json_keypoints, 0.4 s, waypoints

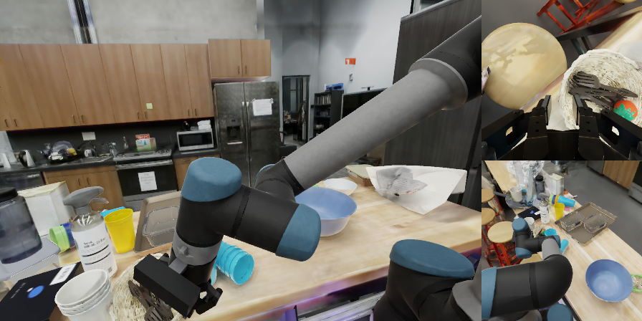R 462 193 84, 37 -3 -93, 93 -6 37, 28. Camera 236 423 435, 32 -91 -25, -95 -32 -7
{"arm": {"points": [417.6, 196.1, 195.5, 439.5, 194.4, 75.1, 484.0, 191.3, 92.8]}}

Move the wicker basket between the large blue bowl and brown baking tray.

{"arm": {"points": [432.4, 194.4, 160.8, 453.7, 193.2, 40.3, 498.6, 190.2, 58.0]}}
